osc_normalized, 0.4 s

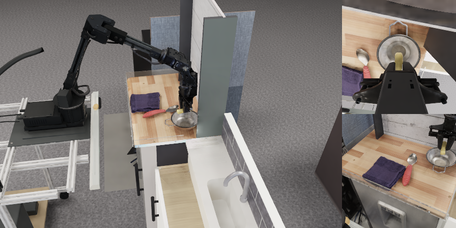R 371 -82 79, 0 0 -100, 19 -98 0, 12. Camera 187 -945 770, 12 76 -63, 99 -16 0

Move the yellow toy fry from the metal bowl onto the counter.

[-0.061, 0.466, 0.033, 0.013, 0.016, -0.061, 1.00]
